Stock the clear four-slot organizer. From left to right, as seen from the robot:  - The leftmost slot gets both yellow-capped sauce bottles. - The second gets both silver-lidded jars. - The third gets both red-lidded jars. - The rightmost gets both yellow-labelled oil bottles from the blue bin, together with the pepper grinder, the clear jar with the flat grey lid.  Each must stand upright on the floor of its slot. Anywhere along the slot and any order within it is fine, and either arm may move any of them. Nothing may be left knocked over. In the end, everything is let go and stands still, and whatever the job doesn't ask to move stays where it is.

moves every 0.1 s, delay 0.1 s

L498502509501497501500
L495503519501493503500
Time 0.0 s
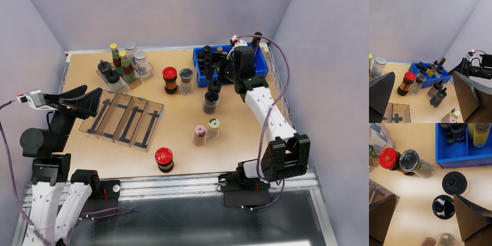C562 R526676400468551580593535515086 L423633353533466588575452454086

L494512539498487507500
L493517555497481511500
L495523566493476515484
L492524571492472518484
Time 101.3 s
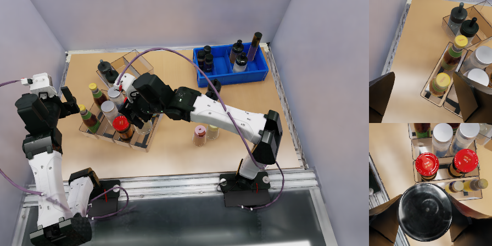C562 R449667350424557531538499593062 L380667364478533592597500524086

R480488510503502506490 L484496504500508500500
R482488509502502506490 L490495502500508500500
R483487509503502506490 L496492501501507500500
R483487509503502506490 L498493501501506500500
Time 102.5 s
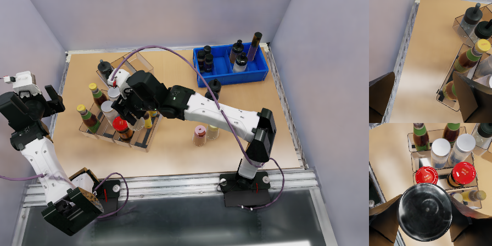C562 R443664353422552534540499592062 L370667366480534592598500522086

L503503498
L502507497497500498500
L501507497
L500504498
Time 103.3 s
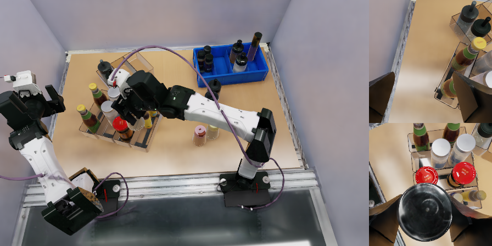C562 R443664353422552534540499592062 L371668366482536592598499520086

R501507500501500501490
R501514501501500502490
R501528501
R502537500
R503538500502500503490
R502535501502500504490
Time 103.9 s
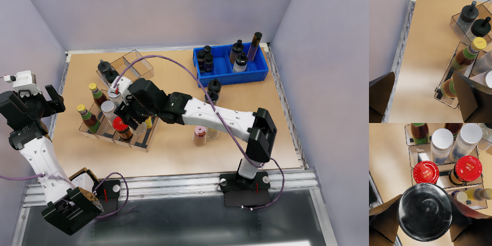C562 R443675353423554534540499592062 L371668366482536592598499520086

R501529501503500505490
R500524502503500505490
R500517502503500505490
R501515502502500504490
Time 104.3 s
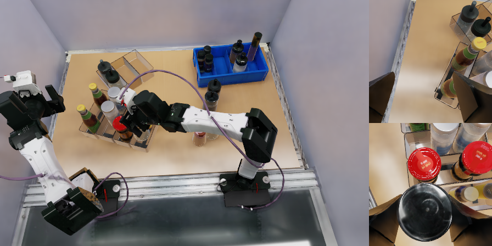C562 R444688352423554534540499592062 L371668366482536592598499520086

R502512501502500503490
R503511501501500502490
R503508501
R503506500
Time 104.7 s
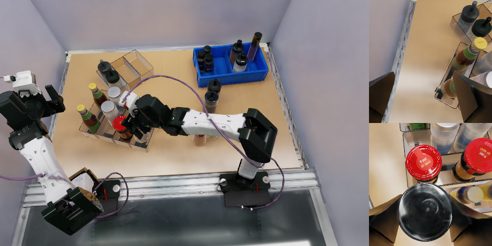C562 R444692352422552534540499592062 L370668366481536591598499520086

R503504501
R504505500
R505506500
R505506500
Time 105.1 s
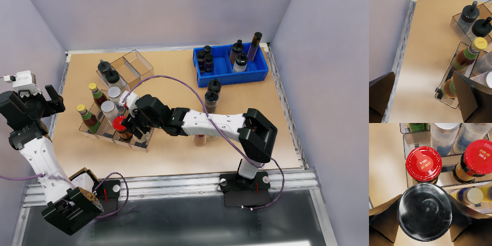C562 R444691352421551534540499592062 L370668366481536591598499520086

R504509500
R501509500
R500509500
R500512500
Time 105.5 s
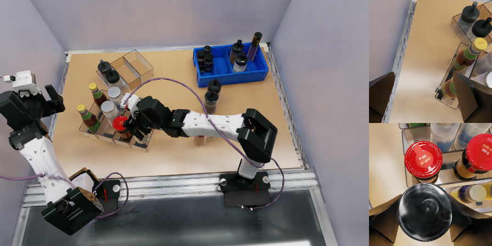C562 R445694352422552534540499592062 L370667366481536592598499520086

R500513500
R501514500
R500511500
R500509500
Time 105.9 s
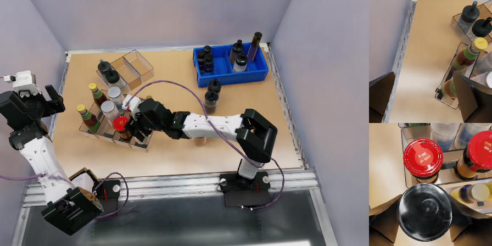C562 R445696352421551535540499592062 L370668366481536591598499520086

R500508500
R500508500
R500507500
R500507500
R500507500
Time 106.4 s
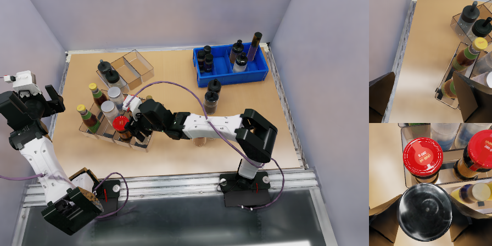C562 R445697352421551535540499592062 L370668366481536591598499520086

R500506500
R501504500
R501502500
hold
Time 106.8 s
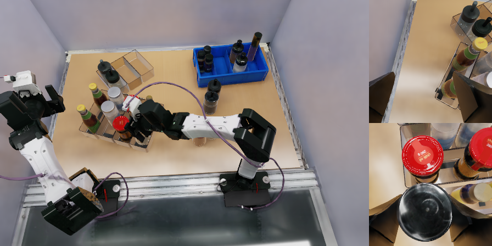C562 R445698352421551534540499592062 L370668366481536591598499520086

hold
R500506502
R499512503501500501490
R499519503
R499524503
R499521502501500500490
R500518502
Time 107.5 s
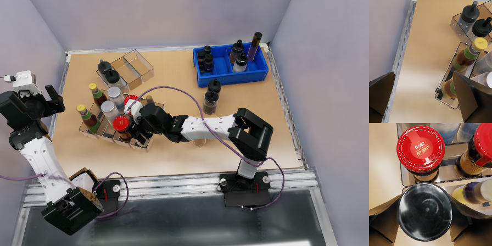C562 R445704352422552535540499592062 L370668366481536591598499520086

R500513502
R500511502
R501511501500500499490
R502514500
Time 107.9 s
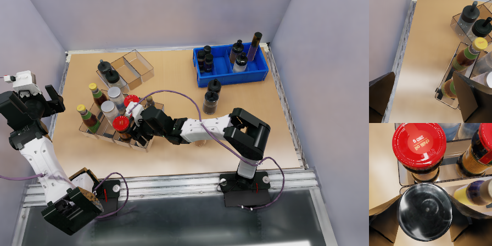C562 R444707352421550535540499592062 L370668366481536591598499520086

R506517499498500495524
R509519497497500493524
R510519497497500492521
R510518497497500492500
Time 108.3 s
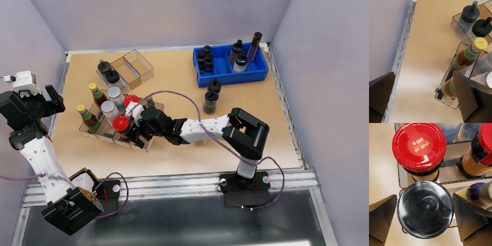C562 R444708352420549535540499592084 L370668366481536591598499520086

R509517497497500493500
R509518497497500493500
R515510495497500492500
R520503492496500492500
R527488490497500493500
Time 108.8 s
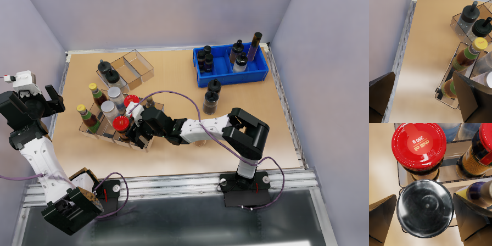C562 R444709352421550535540499592085 L370668366481536591598499520086

R532469489498501496500
R546452495499503498500
R558448501499506497500
R570455510498509495500
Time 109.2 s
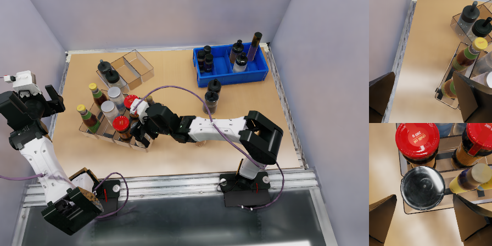C562 R452698352422551537542499591085 L370668366481536591598499520086

R576465514496511493500
R576473518495511493500
R575474521495510493500
R568470521496508495500
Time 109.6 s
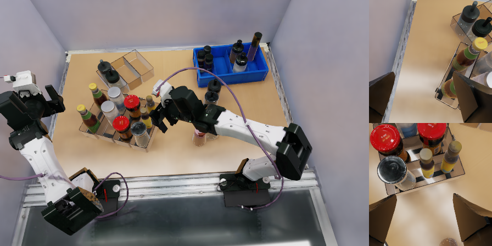C562 R474684361428550548555499583085 L370668366481536591598499520086

R562466521497506497500
R548470513498502498500
R538477507498500498500
R525484500498498498500
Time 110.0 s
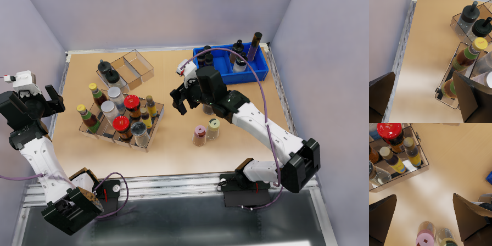C562 R493673372436550557566499575085 L370668366481536591598499520086

R517487496498497499500
R512488495498497500500
R510488496
R506488494
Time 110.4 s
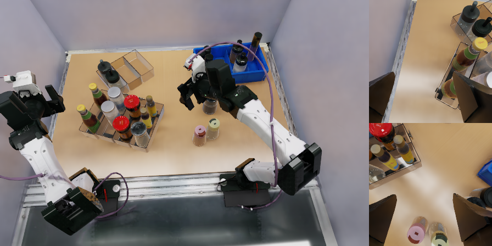C562 R498671375436552557566499575085 L370668366481536591598499520086

R502490493500497500500
R500492492500497500500
R501493492
R501493492
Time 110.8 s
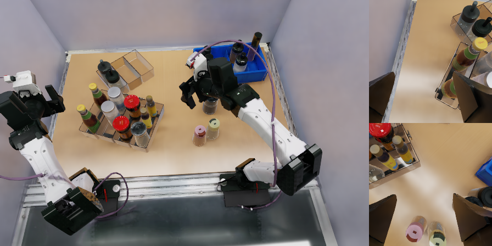C562 R499670375436552557566499575085 L370668366481536591598499520086

R501493492
R500493493
R500494495
R500498497
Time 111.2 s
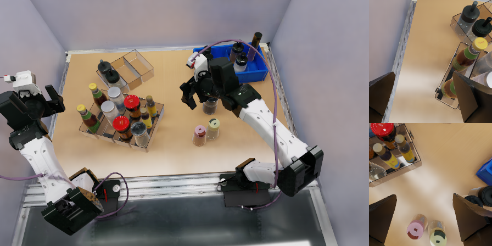C562 R500668374435551556565499576085 L370668366481536591598499520086

hold
R500502500
hold
hold
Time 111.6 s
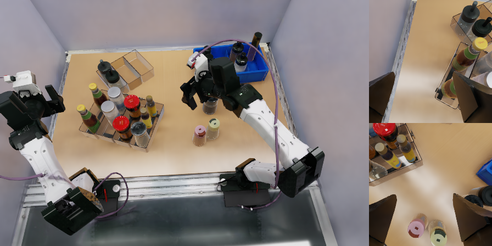C562 R500668373435552556565499576085 L370668366481536591598499520086

hold
hold
hold
hold
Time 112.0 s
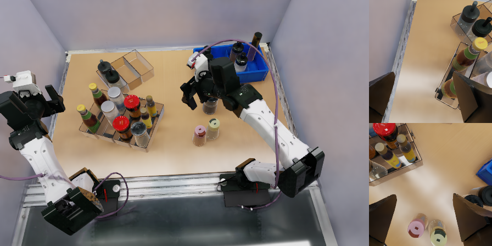C562 R500668373435552556565499576085 L370668366481536591598499520086

hold
hold
hold
hold
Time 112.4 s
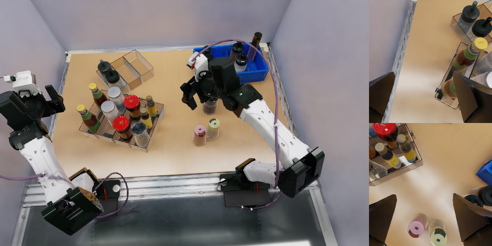C562 R500668373435552556565499576085 L370668366481536591598499520086

hold
hold
hold
hold
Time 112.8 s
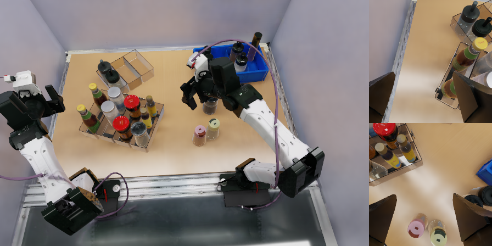C562 R500668373435552556565499576085 L370668366481536591598499520086

done
